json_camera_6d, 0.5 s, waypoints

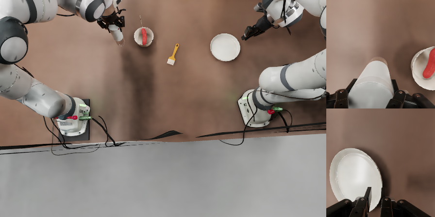R 483 -418 1129, -41 24 88, 89 -11 44, 19. L -268 -441 1075, 1 19 98, 100 -9 1, 60. Camera 1116, 0 -17 -98
{"right": {"position": [0.483, -0.418, 1.129], "rotation": [-0.198, -0.965, 0.170, 0.892, -0.106, 0.440], "gripper": 0.019}, "left": {"position": [-0.268, -0.441, 1.075], "rotation": [-0.086, -0.979, 0.185, 0.996, -0.086, 0.007], "gripper": 0.060}}

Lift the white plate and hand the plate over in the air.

{"right": {"position": [0.490, -0.411, 1.139], "rotation": [-0.219, -0.959, 0.177, 0.883, -0.118, 0.454], "gripper": 0.018}, "left": {"position": [-0.263, -0.446, 1.073], "rotation": [-0.121, -0.977, 0.178, 0.993, -0.119, 0.018], "gripper": 0.020}}
